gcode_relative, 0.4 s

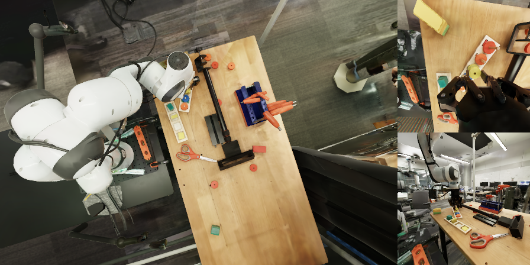R 418 228 53, 0 0 -100, 99 13 0, 35. Camera 410 -55 1072, 1 6 -100, 97 -26 -1

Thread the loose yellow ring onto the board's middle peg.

G91 G1 X4.3 Y1.8 Z-12.6 A0.0 B0.0 C0.0 S0.6
